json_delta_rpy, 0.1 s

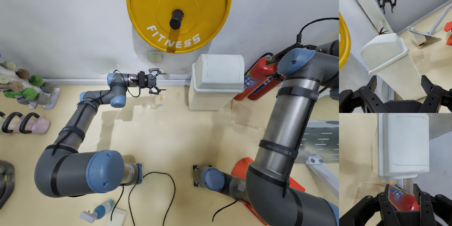R 490 -518 549, 42 24 -88, 90 1 44, 49. L 532 -32 381, 12 -97 -20, -86 0 -52, 88. Camera 72 -47 1022, 37 -1 -93, 1 -100 1

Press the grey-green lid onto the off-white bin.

{"done": true}
